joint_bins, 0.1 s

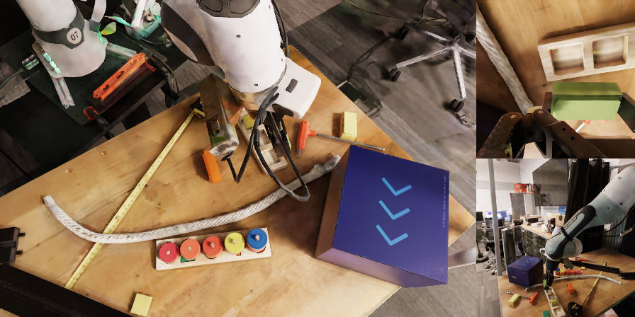R joints -7 19 14 -122 14 151 -59, 615 104 70, 17 20 -96, -80 60 -1, 63. Camera 765 -190 602, -30 34 -89, 75 66 0

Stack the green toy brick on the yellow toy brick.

134 131 126 135 124 126 140 72
